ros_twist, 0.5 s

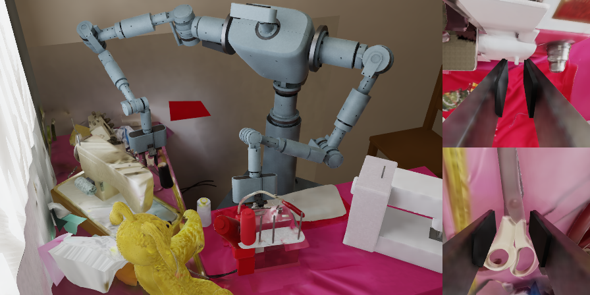R 279 -422 13, -3 -4 -100, 82 -57 -1, 41. L 448 150 59, 34 22 -91, 69 -72 9, 18. Camera 1469 558 1132, -73 -39 -56, -47 88 0

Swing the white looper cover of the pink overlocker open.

right_twist: {linear: {x: 0.000, y: 0.000, z: 0.000}, angular: {x: 0.00, y: 0.00, z: 0.00}}
right_gripper: {position: 0.027}
left_twist: {linear: {x: 0.004, y: 0.006, z: -0.006}, angular: {x: -0.01, y: 0.03, z: -0.01}}
left_gripper: {position: 0.000}
